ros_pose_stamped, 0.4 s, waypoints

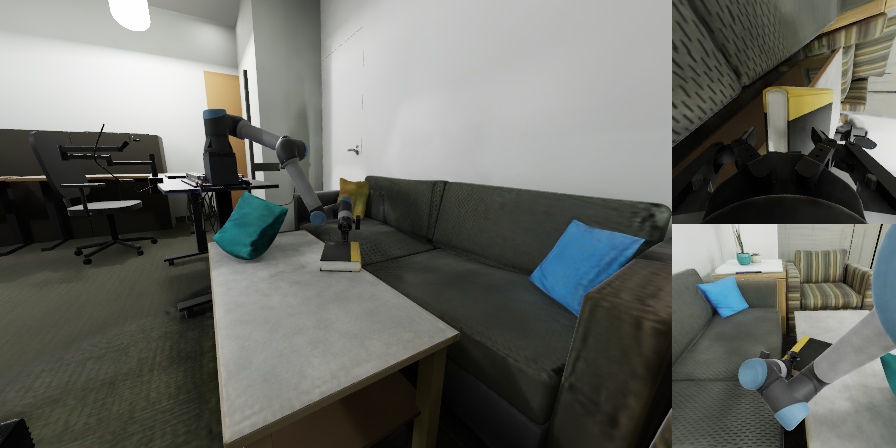R 657 359 30, 59 -52 -62, 46 -41 79, 85. Camera 1516 -378 422, -76 60 -24, 62 78 0
pose: {position: {x: 0.6573, y: 0.3592, z: 0.0300}, orientation: {x: 0.820, y: 0.370, z: 0.181, w: 0.398}}
gripper: {position: 0.0848}

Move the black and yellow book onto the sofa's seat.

pose: {position: {x: 0.6799, y: 0.3380, z: 0.0220}, orientation: {x: 0.820, y: 0.370, z: 0.179, w: 0.398}}
gripper: {position: 0.0849}
